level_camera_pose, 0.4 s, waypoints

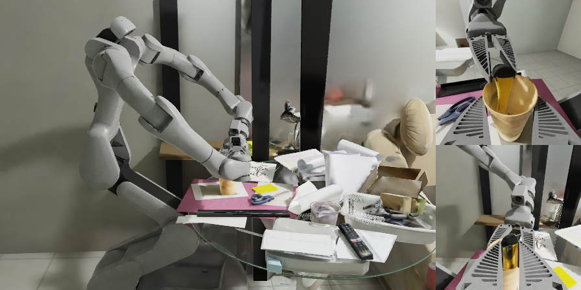R 51 701 1770, -7 29 96, 100 0 7, 32. L 41 763 1790, -24 49 -84, -96 0 27, 99. Camera 865, 0 34 94, 100 0 0
R513675693493529596600500507032 L510691698476549416404500527099

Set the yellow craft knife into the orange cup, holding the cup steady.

R513677692493529596600500507000 L510691698476550417404499527059
